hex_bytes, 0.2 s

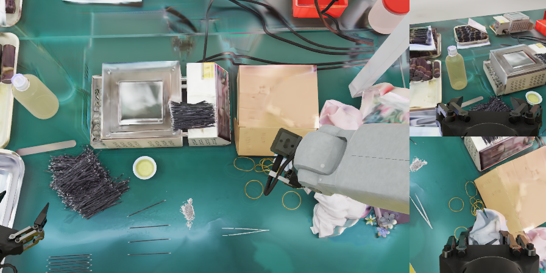R 185 1043 197, 0 99 15, 42 -14 90, 50. L -350 997 119, 22 57 79, 96 1 -27, 89. Camera 1212, 0 97 24, 100 0 0

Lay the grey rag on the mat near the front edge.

7816D484D8417F18F5DA7800800800800800800000
